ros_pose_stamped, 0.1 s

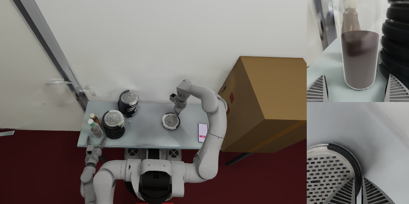R 514 -175 42, 0 -1 -100, 72 -70 0, 11. L 301 438 20, 93 11 -35, 11 -99 0, 119. Camera -152 25 1295, 53 0 -85, 4 -100 3
right_pose: {position: {x: 0.5142, y: -0.1750, z: 0.0417}, orientation: {x: 0.922, y: 0.388, z: -0.001, w: 0.003}}
right_gripper: {position: 0.0113}
left_pose: {position: {x: 0.3013, y: 0.4376, z: 0.0204}, orientation: {x: -0.819, y: -0.044, z: -0.571, w: 0.034}}
left_gripper: {position: 0.1189}

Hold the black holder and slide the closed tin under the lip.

right_pose: {position: {x: 0.5144, y: -0.1750, z: 0.0418}, orientation: {x: 0.921, y: 0.389, z: -0.001, w: 0.003}}
right_gripper: {position: 0.0097}
left_pose: {position: {x: 0.3015, y: 0.4318, z: 0.0197}, orientation: {x: -0.819, y: -0.042, z: -0.571, w: 0.031}}
left_gripper: {position: 0.1200}
